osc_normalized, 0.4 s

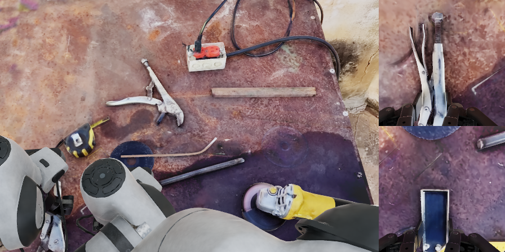R 305 148 16, 0 0 -100, -4 -100 0, 39. L 358 327 20, 0 0 -100, 1 -100 0, 39. Camera 72 33 968, 46 -3 -89, -8 -100 0

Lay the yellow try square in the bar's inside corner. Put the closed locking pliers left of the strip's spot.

[-0.004, 0.003, 0.000, 0.006, 0.001, -0.010, 1.00, 0.012, 0.001, 0.001, 0.001, -0.005, 0.002, 1.00]
